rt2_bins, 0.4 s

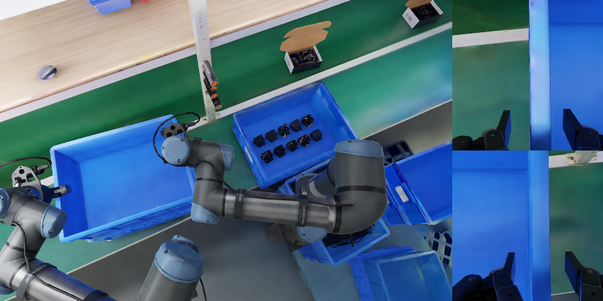R 426 49 329, 27 -3 -96, -9 -100 0, 53. L 470 511 325, 27 -3 -96, -8 -100 1, 53. Camera 91 20 1270, 29 -12 -95, -39 -92 0

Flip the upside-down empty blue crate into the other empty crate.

0 128 128 179 127 109 128 103 128 128 178 127 99 128 103
